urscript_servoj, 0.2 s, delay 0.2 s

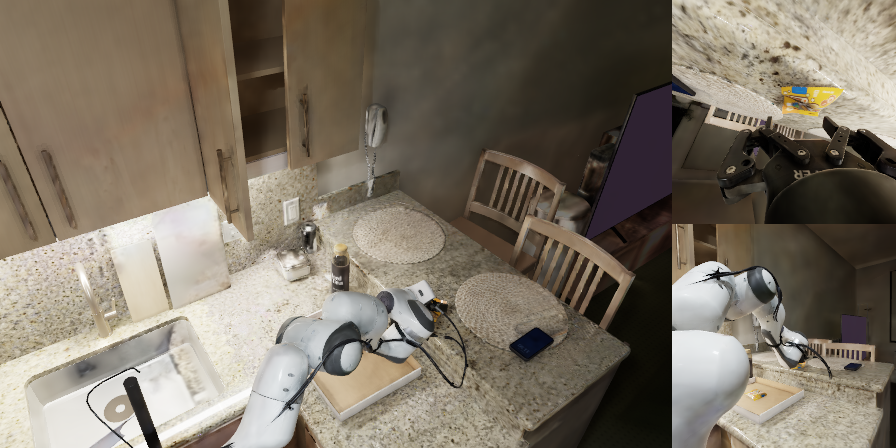R joints 33 48 -27 -86 -52 190 56, 824 273 169, 80 14 -59, -33 92 -22, 88. Camera -152 -501 1354, 48 66 -58, 80 -59 0
servoj([0.5839, 0.8429, -0.4767, -1.4960, -0.9046, 3.3241, 0.9785])
rq_move(0)

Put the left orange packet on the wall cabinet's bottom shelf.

servoj([0.5584, 0.9350, -0.4844, -1.4310, -0.9000, 3.4036, 0.9980])
rq_move(1)
